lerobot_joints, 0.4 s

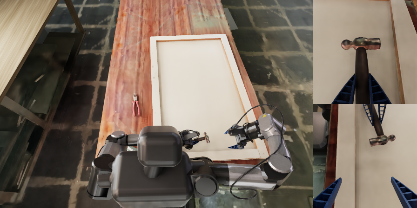R joints 42 -98 -32 -84 49 -84 -23, 228 -461 145, -1 48 -88, 100 3 0, 86. L joints -55 10 -71 -95 -148 -38 -105, 258 -285 56, 15 -83 -53, -98 -18 0, 20. Camera -110 -23 1200, 50 0 -87, -1 -100 -1
{"right_j1.pos": 42.3, "right_j2.pos": -98.1, "right_j3.pos": -31.7, "right_j4.pos": -83.7, "right_j5.pos": 49.1, "right_j6.pos": -83.6, "right_j7.pos": -23.3, "right_grip.pos": 85, "left_j1.pos": -54.7, "left_j2.pos": 9.6, "left_j3.pos": -70.7, "left_j4.pos": -95.0, "left_j5.pos": -148.4, "left_j6.pos": -37.9, "left_j7.pos": -105.3, "left_grip.pos": 20}

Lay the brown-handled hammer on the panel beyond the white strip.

{"right_j1.pos": 42.3, "right_j2.pos": -98.1, "right_j3.pos": -31.7, "right_j4.pos": -83.7, "right_j5.pos": 49.1, "right_j6.pos": -83.6, "right_j7.pos": -23.3, "right_grip.pos": 85, "left_j1.pos": -55.4, "left_j2.pos": 8.6, "left_j3.pos": -73.8, "left_j4.pos": -91.3, "left_j5.pos": -149.8, "left_j6.pos": -33.3, "left_j7.pos": -107.4, "left_grip.pos": 0}
